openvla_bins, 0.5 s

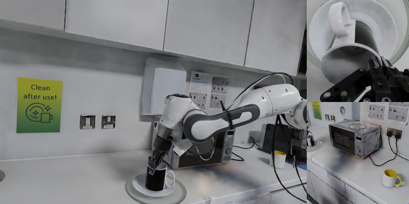R -4 290 801, -32 92 20, -46 4 -89, 7. Camera 474, 11 -99 -10

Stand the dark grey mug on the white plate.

128 128 128 128 128 128 1
